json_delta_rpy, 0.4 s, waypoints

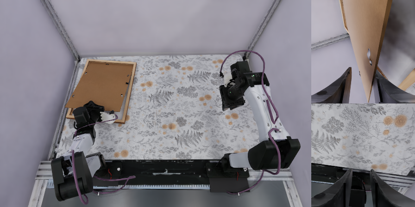R 245 -291 204, 25 5 -97, 19 -98 0, 30. L 312 373 101, 89 -8 -45, -45 4 -89, 33. Camera -158 19 959, 49 2 -87, 1 -100 -2

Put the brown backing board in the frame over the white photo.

{"right": {"position": {"x": -0.1, "y": 0.0, "z": 0.1}, "rotation": {"roll": 0.0, "pitch": 0.1, "yaw": 0.0}}, "left": {"position": {"x": -0.6, "y": 1.2, "z": -46.4}, "rotation": {"roll": 2.6, "pitch": 23.4, "yaw": 1.1}, "grip": 0.70}}
